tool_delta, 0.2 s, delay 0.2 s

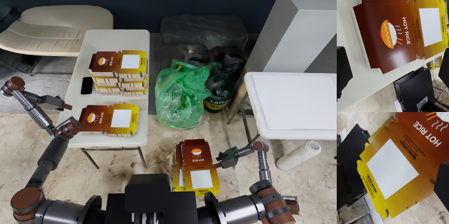R 342 1228 419, -66 75 -9, 44 48 76, 72. L -576 961 647, 54 81 22, 84 -50 -22, 72. Camera 1169, 2 84 55, 100 -2 0

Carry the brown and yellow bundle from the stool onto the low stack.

R463550507517531538500 L499502503500499500500
